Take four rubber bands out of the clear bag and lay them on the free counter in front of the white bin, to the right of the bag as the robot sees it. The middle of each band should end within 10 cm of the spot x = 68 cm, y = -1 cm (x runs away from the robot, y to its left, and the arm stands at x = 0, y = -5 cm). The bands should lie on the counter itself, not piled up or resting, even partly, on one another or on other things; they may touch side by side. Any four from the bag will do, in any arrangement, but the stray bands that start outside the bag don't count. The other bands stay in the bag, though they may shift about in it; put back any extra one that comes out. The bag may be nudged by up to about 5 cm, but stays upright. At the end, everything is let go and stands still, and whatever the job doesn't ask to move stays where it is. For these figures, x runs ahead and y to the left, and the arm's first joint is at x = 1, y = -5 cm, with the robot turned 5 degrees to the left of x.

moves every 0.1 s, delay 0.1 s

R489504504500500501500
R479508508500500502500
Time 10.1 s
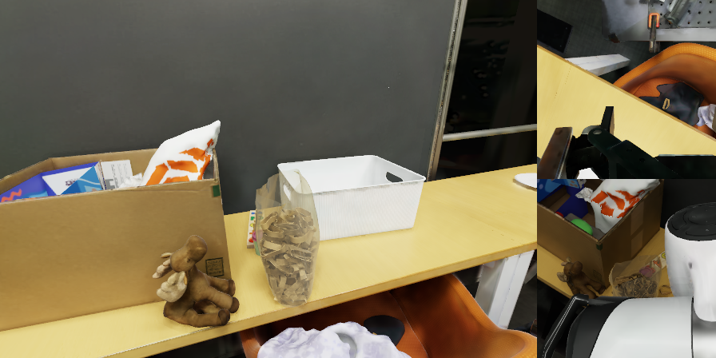C520 R600501339527596507428525436088e657420243

R466513513500499503500
R456516516499500504500
R451516518499500505500
R449516520498501505500
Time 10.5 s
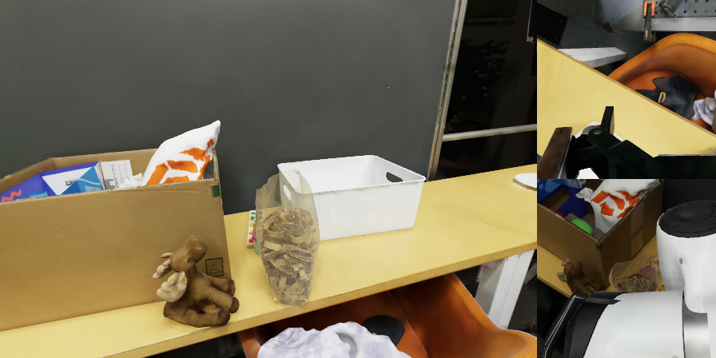C520 R592505342523597508428523434088e653420247

R448515521498501505500
R447515521498501505500
R456511518499501504500
R456512518499501504500
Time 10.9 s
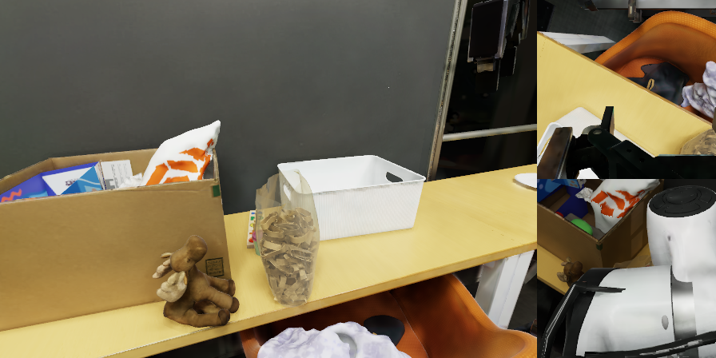C520 R579510347519598507428519434088e646421255

R455512518499501504500
R451514519499500505500
R458511516499501504500
R457513517499501504460
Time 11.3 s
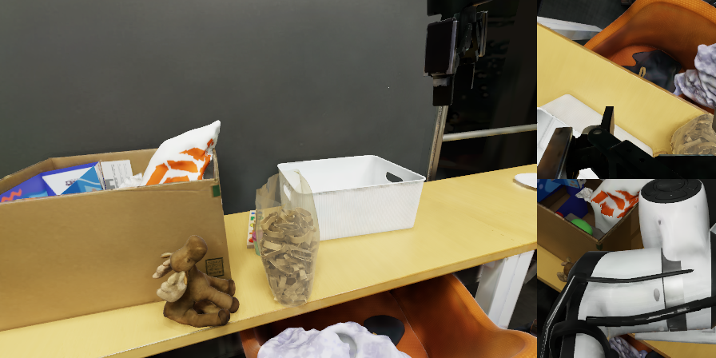C520 R569515351516598508428517433088e640422262

R455514518499501505460
R450515519499501505460
R458513516499501504469
R456514517498501504479
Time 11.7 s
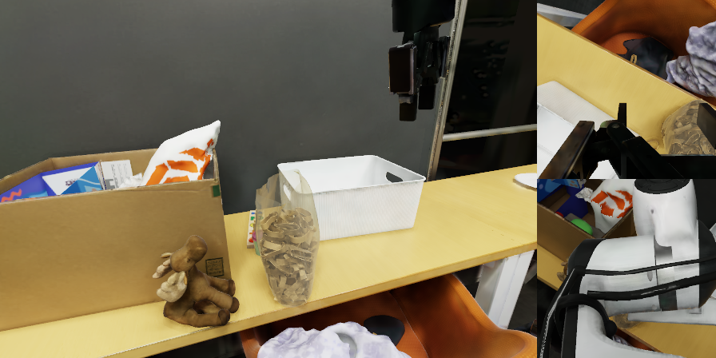C520 R558519355512599507428514432057e634425269

R454515518498501505489
R450517520499501506500
R458514517499501505500
R457516517499501505500
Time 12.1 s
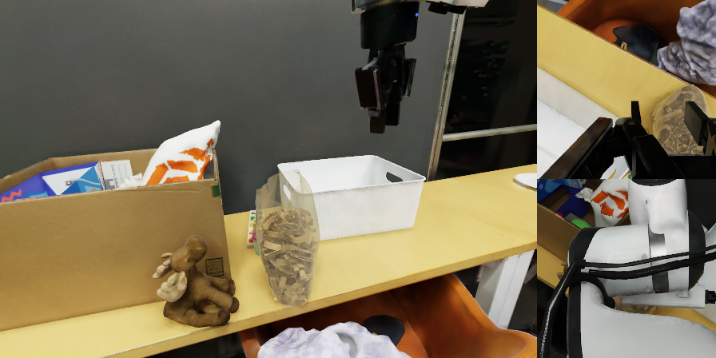C520 R548524359509599507428511432046e628429276

R455516517499500505500
R451517519499500505500
R458514516499501504500
R456516517499501505500
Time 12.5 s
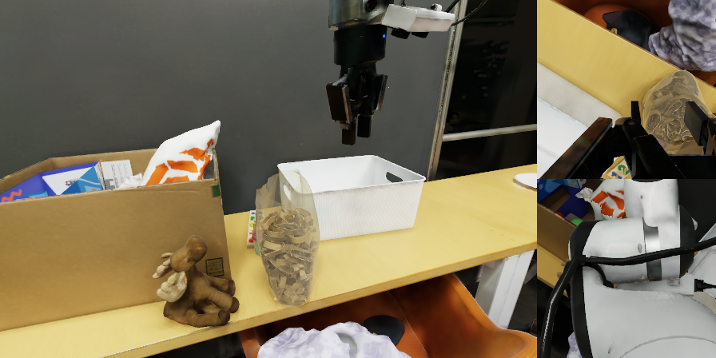C520 R537529363505600506428508431046e622434281

R454518518499501505500
R453518518499501505500
R453519518499501505500
R455519518499501505500
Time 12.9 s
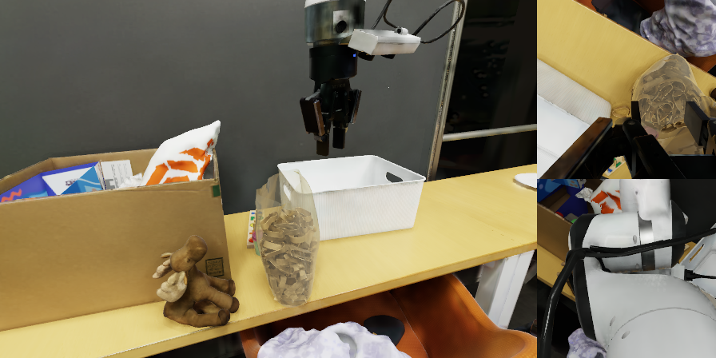C520 R527535366502600506428506431046e616440287

R459517517499501505500
R469511513499501504500
R473508511499501504500
R475505510499501504500
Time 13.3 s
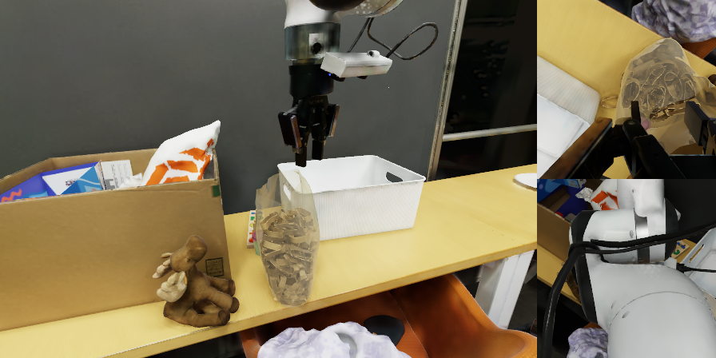C520 R520540370499600506428503430046e611447291

R476504509499501504500
R478504508499501503500
R481504506
R482504505
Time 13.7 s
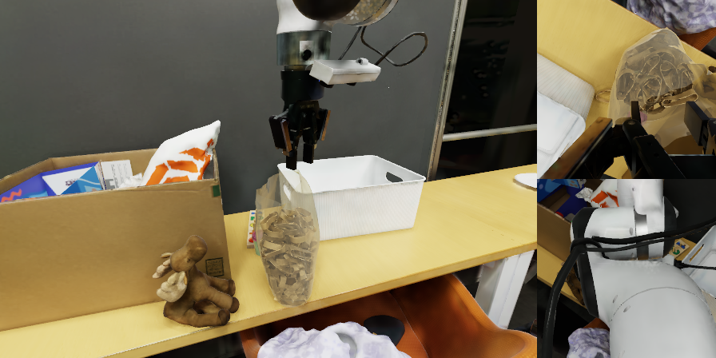C520 R516542371497600505428502430046e608450293

R483503505499500502500
R483503505
R485502505
R488501503
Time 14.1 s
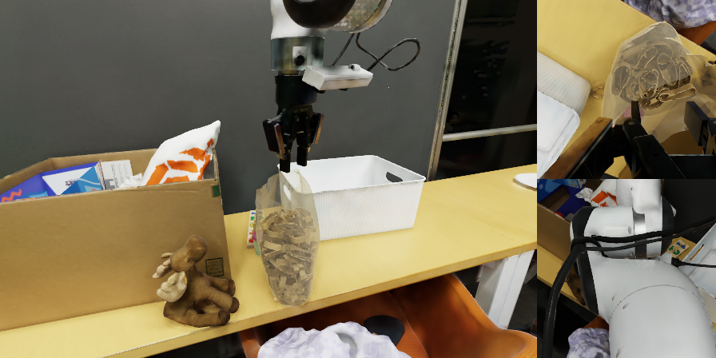C520 R513543372496600506428501430046e607452294

R490500502
R492499501
R493498501
R494497500
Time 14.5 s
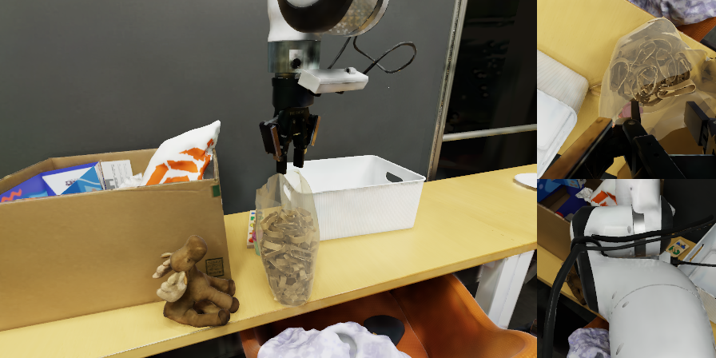C520 R512544373496600506429501430046e606454295

R495497500
R496498499
R497499499
hold
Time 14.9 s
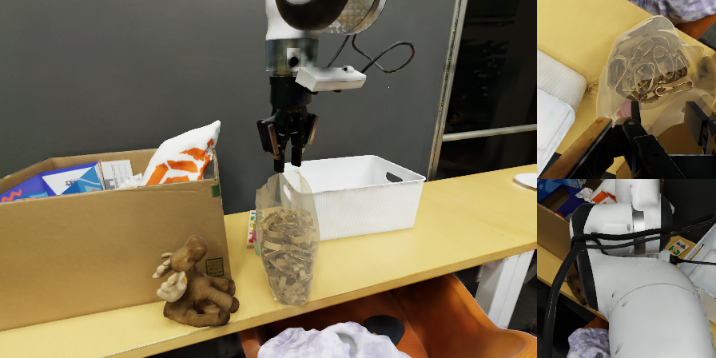C520 R510543373495600505428500430046e605455295

hold
hold
hold
hold
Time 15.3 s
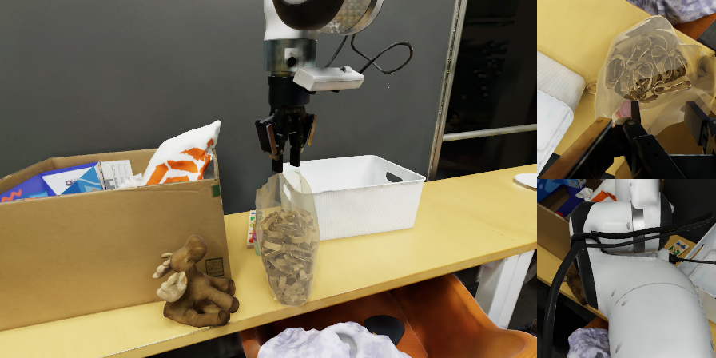C520 R510543373495600505428500430046e605456296

hold
R503511502499494499500
R504523503498488498500
R504536506497482497500
R504544508497478496500
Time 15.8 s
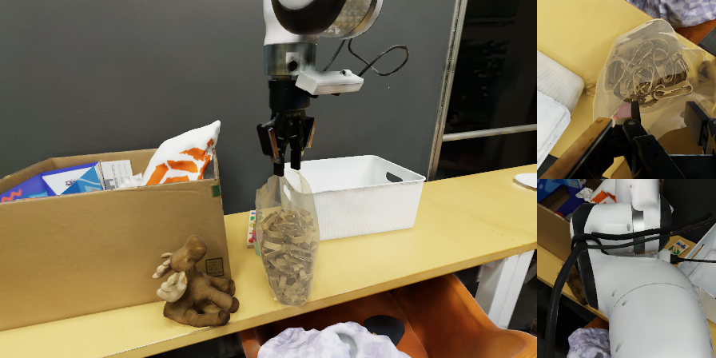C520 R511547373497600503434500425046e604458297

R503546510497482497500
R502545510499487498500
R501538510500492499500
R500532509501494500500
